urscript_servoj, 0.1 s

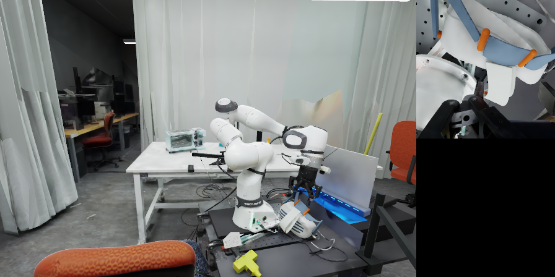R joints -69 68 -111 -170 53 105 98, -84 -225 176, -6 20 -98, -90 -43 -4, 67. Camera -811 379 665, 95 -22 -22, -22 -98 0
servoj([-1.2124, 1.1786, -1.9390, -2.9590, 0.9212, 1.8239, 1.7169])
rq_move(61)

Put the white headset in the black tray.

servoj([-1.1828, 1.1053, -1.9711, -2.9656, 0.8765, 1.8775, 1.7534])
rq_move(63)
